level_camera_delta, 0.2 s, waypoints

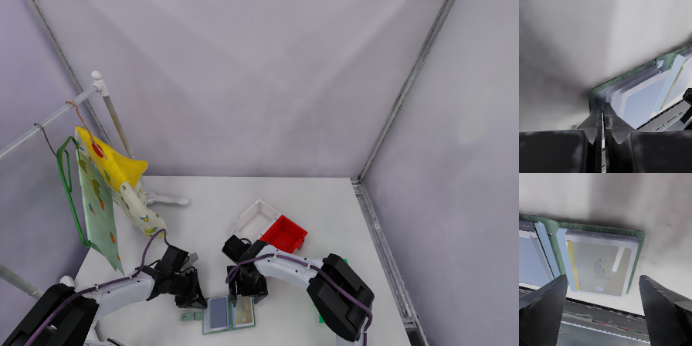R -22 856 238, -18 98 -5, 97 18 17, 65. L -158 877 233, 54 84 9, 82 -54 16, 0. Camera 893, 2 73 68, 100 -3 0

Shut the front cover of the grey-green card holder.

R500514499500501501501 L498502499500499503500
